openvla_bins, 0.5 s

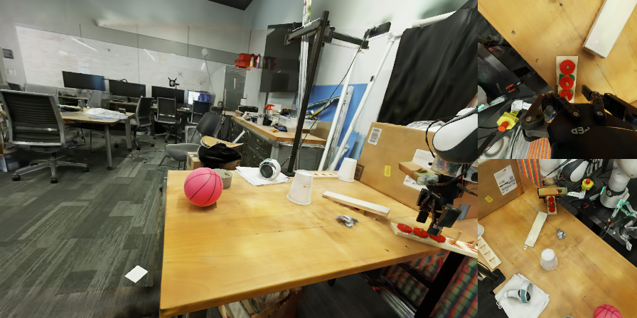R 564 203 581, -12 95 30, 36 -24 90, 58. Camera 330, 13 -95 -29

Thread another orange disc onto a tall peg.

123 134 131 128 128 128 181
